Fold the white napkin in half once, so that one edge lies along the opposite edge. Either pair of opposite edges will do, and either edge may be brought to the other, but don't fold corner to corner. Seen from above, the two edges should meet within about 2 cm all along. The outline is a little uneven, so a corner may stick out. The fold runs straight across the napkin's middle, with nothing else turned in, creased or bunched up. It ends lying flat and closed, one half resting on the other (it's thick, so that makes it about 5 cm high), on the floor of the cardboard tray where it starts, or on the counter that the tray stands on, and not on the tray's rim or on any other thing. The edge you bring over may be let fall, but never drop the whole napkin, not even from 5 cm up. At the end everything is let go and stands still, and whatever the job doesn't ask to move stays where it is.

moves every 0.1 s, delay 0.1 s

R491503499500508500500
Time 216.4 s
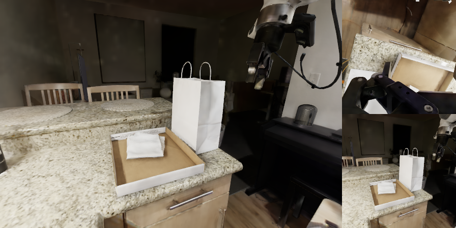C516 R567512368478596482432471432088e614437264

R482505497499517499500
R468509496500524499494
R458512494500528499494
R454514492500529499492
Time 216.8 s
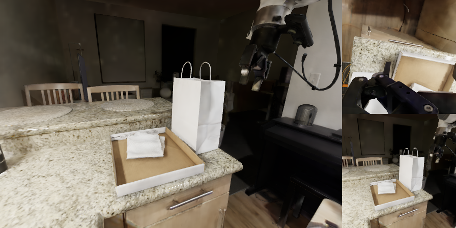C516 R562513368477596484423472443084e613437264

R455514491501530499500
R456514491501531500494
R457514492501531500500
R458515493501531500494
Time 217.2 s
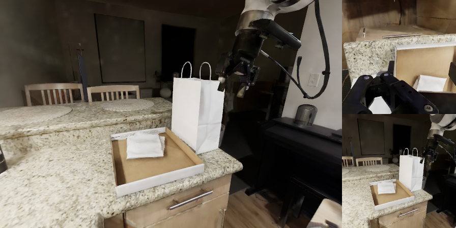C516 R548518366475596490410473467076e610436262

R458516494501531500500
R458517496500531500494
R458518498500531500500
R459519501500531499494
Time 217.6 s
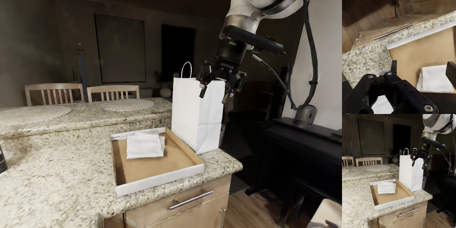C516 R534522364474597497404474494070e607436261

R459521504499531499500
R459523506499531499494
R459524508499531499500
R459526511499531499495
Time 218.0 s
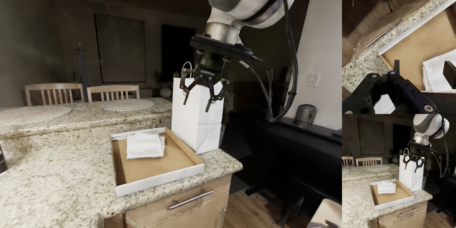C516 R522527364476597505406475522063e601435263

R459526513499531499500
R459526516498531500493
R459526519498531500500
R460526522498530499494
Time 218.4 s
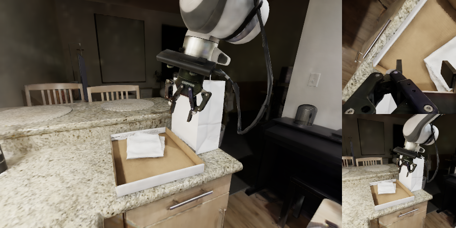C516 R510535366479597511416476549057e593433269

R460527524499530498500
R460527526499530498494
R460528527499530499500
R460528528499530499494
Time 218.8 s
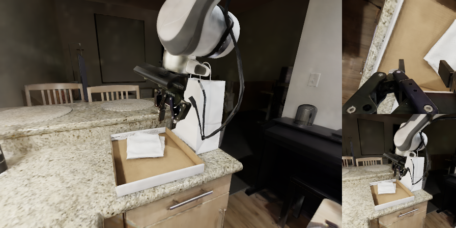C516 R500543370485598516434478572051e583432279

R460529528499530500500
R461527527498528500494
R464525525498525501500
R468521523499521501500
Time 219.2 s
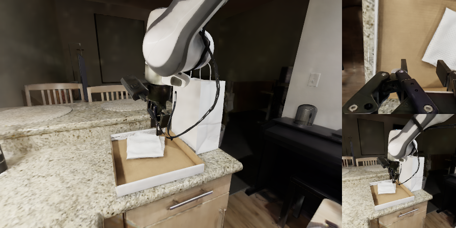C516 R491551376491598519456479587044e576434293

R477514517499515501500
R481511513499512500500
R483508510499511500500
R485506508499510499500
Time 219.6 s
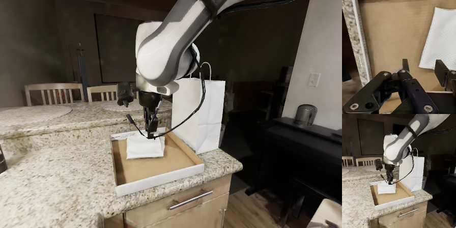C516 R485556381493598519470480593042e572437304

R487506507499509498500
R489506506499508498500
R491506507500508498500
R492506507500508498500
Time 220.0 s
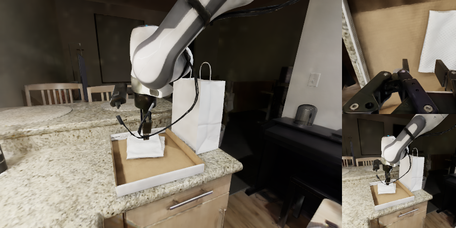C516 R482558382494598519478480595042e570439308

R493505507500507498500
R495503506499505498500
R497501505499504497500
R499500504500503497500
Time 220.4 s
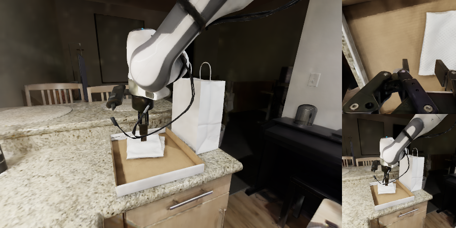C516 R480560383494598519483480597042e568440310

R499499503500502497500
R499499502
R500499502
R500500502
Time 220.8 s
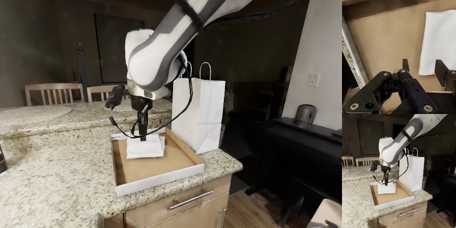C516 R479560384496598519484481597042e568440311

hold
hold
hold
hold
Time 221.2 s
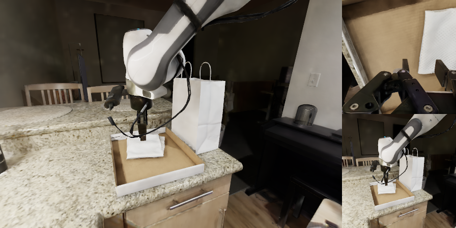C516 R479560384497598519484481597042e567441312

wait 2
R501510507500501501500
R501520515
R500532523500502501500
R497541528500503502500
R494538524500502503500
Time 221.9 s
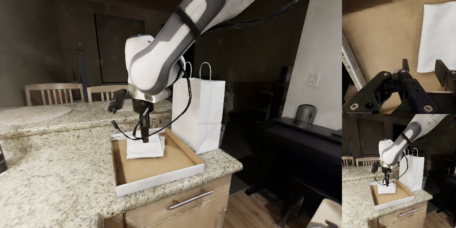C516 R482564388500598519486481597042e566443315

R492540521500502503500
R491537518501502503500
R490534516501502503500
R490524511501501503500
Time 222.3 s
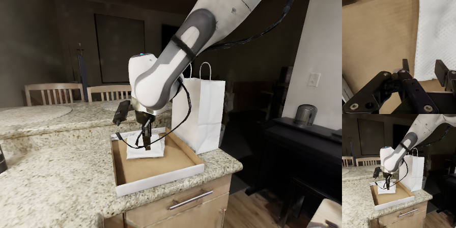C516 R482576394501598518488482598042e562448323

R491520509501501503500e485511506
R491517507501500504500e486509502
R492516505501500504500
R492515502500501504500
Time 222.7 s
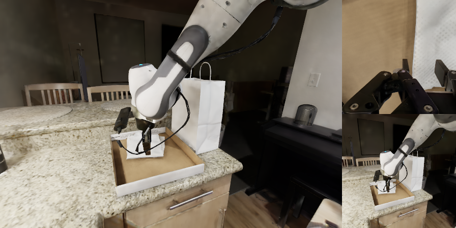C516 R482583397501598520489481597042e558452326

R493511501499501504500
R493510502499501504500
R493509502499501504500
R493510501499501504500e490505498
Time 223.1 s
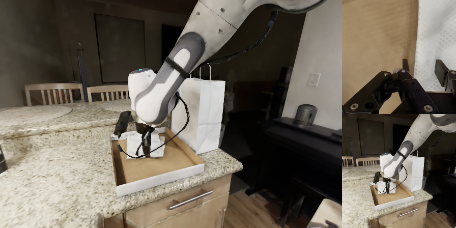C516 R482586397502598520489481598042e556454326

R493511501500501505500e489505497
R492509500500501504500
R493506499499500504460
R494503499499499504460
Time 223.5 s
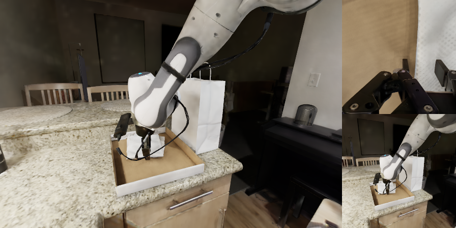C516 R481589397502598520491480598041e553455326

R495501500499499504461
R495502498499499504470
R496503497498499504479
R497504497498499503489
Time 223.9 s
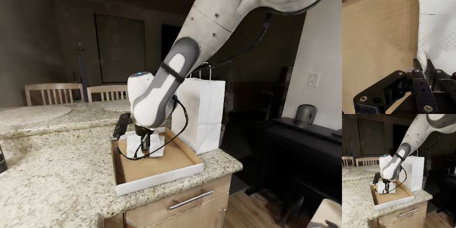C516 R480589398501598520492480598010e553455326

R500504498499499502491
R500503498499499502491
R501502498500499501491
R501502498
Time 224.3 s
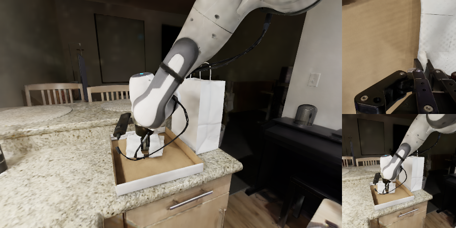C516 R480589398499598519491481598009e553456326

R501501498
hold
hold
hold
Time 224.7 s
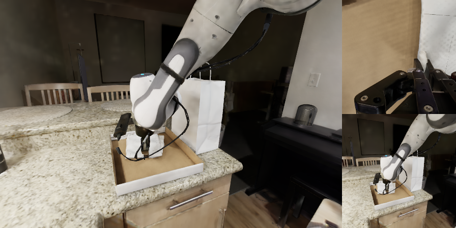C516 R480590397498598519491481598009e553456326

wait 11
R501490497
R501481495
R501467494
R502455494
R503446503
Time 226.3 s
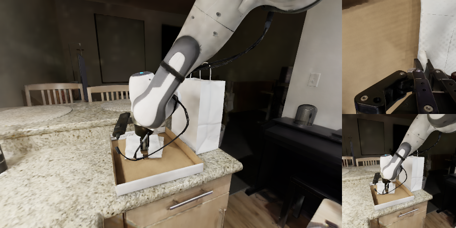C516 R479587396498598519490481598009e554454325

R504443509
R504447519e511485485
R501453528e506492492
R498462537
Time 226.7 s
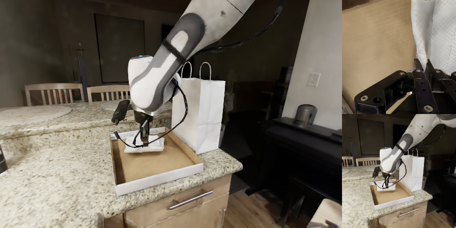C516 R480574398498598520491480598009e558449321

R495469544
R493479548
R490487552
R489497555
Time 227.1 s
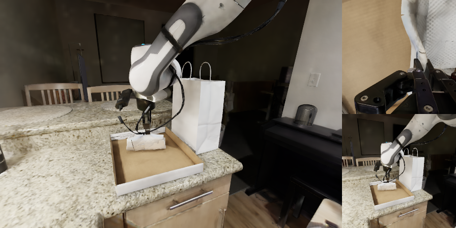C516 R480566408499598521491479597009e558450322

R488503554
R488505543
R488507537
R488509531
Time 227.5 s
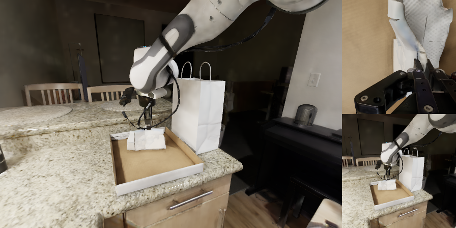C516 R480566421499598521491479597009e556455328

R489510528
R490510525
R492507519
R492506516
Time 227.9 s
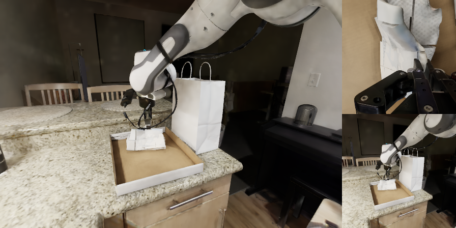C516 R479569427499598521491479597009e554460332

R492505514
R493504514
R494504514
R494504514
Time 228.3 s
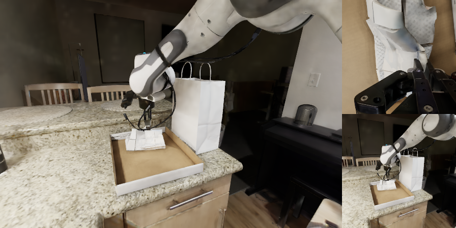C516 R478571430499598521491479597009e553463334

R495505514
R495503512
R495500510
R496498508
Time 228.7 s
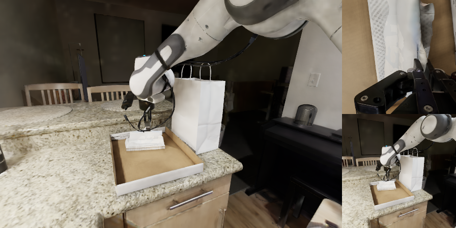C516 R478573432499598520491480597009e552465336

R496497507
R496497506
R496497506
R496497506
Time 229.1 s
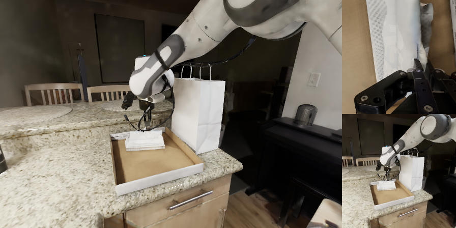C516 R477573432499598520491480598009e552466336

R497497505
R497498503
R498499500
hold
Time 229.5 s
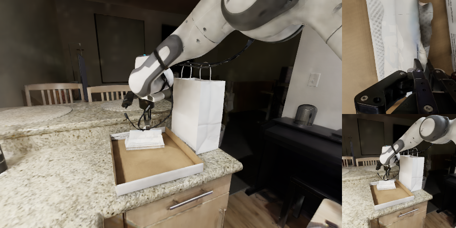C516 R477572434498598519491481598009e552467337

hold
hold
hold
hold
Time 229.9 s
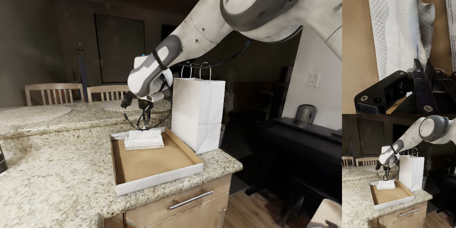C516 R476573434498598519491481598009e551467337

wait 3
R501499499500500500531
R501499499500500500531
R501499499500500500530
R501500499500500500521
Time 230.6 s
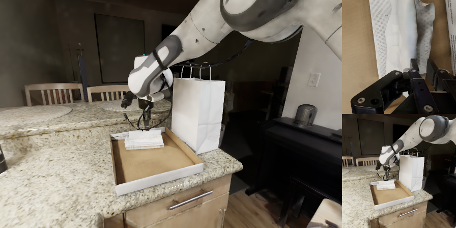C516 R476572434498598519491480598023e551467337

R501500499500500500512
hold
hold
hold
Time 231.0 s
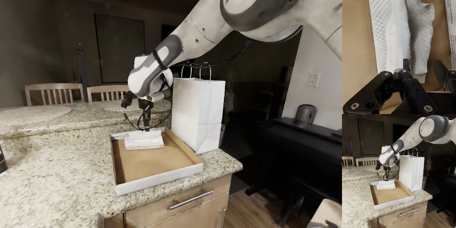C516 R476572434498598519491480598040e551467337

hold
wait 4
R500487497
R500474495
R498457488
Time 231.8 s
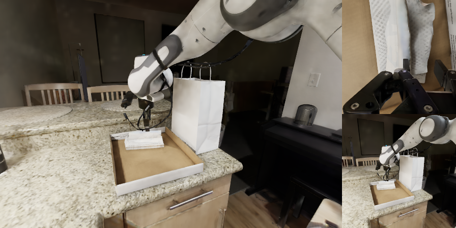C516 R476572434498598520491480598040e551467336

R496445481
R493439471
R491439463
R493458469
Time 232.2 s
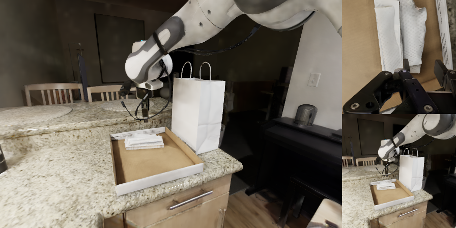C516 R475557431498598520490480597040e553461332

R497477479
R500493489
R501502496
R499504498
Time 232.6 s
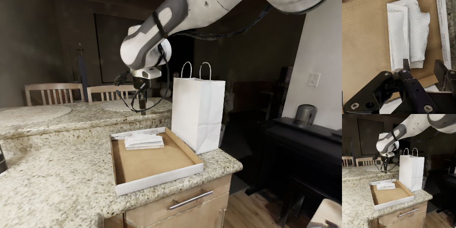C516 R474548424499598520489480597040e555455327

R498501500
R497500501
R497499501
R497499501
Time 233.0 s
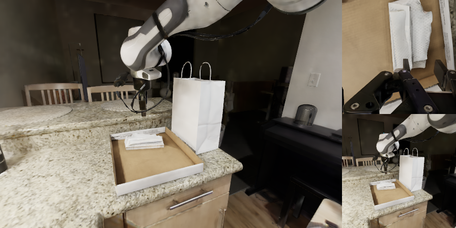C516 R474549424499598519490481598040e555455327

R498499501
R498499501
R498499502
R498499502
R498499502
R498499501
R498500501
hold
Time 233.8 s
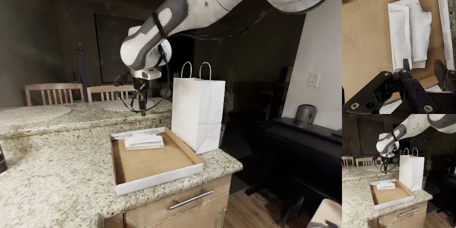C516 R474549424499598519491480598040e555455327

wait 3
R502515497502499500486
R505529493504498501486
R505528493504499501489
R510537491505498500500
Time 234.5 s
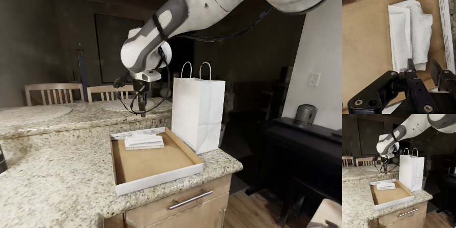C516 R473552423497598520491480597027e555455327

R513539492507498499500
R514543491509497499500
R514546493509497499500
R513544494509497499500
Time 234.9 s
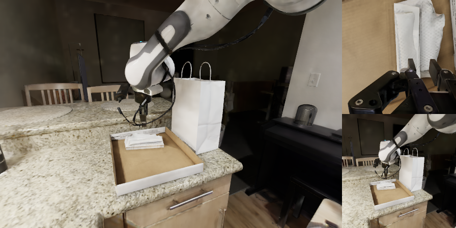C516 R474563421496597524489476596026e555456327

R511539496508497499500
R509527497507498499500
R507521499506498499500
R505516501506498500500
